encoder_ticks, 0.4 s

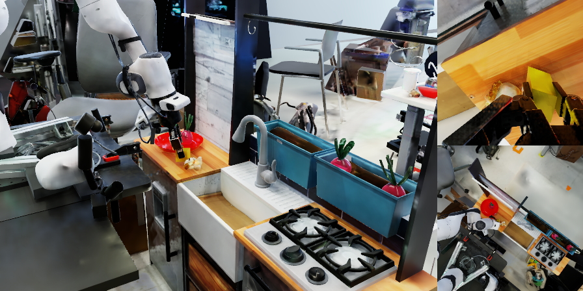R joints 40 59 -23 -113 79 172 -25, 557 46 145, 22 -11 -97, 40 92 -1, 27. Camera 48 -1166 735, 44 81 -39, 88 -48 0
2507,2720,1788,761,2944,4009,1764,27

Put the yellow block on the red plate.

2661,2643,1687,689,2819,3944,1963,0
